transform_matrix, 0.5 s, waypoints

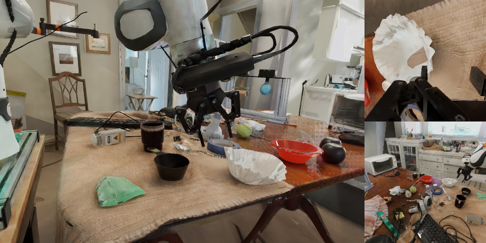R 485 -283 105, 36 -6 -93, -86 36 -36, 61. Camera 199 -655 243, 46 86 -22, 89 -45 6
matrix: -0.354 -0.863 0.359 0.485 -0.932 0.357 -0.060 -0.283 -0.076 -0.356 -0.931 0.105; gripper: 0.061

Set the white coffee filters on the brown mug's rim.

matrix: -0.290 -0.868 0.403 0.506 -0.955 0.287 -0.069 -0.289 -0.055 -0.405 -0.913 0.102; gripper: 0.062
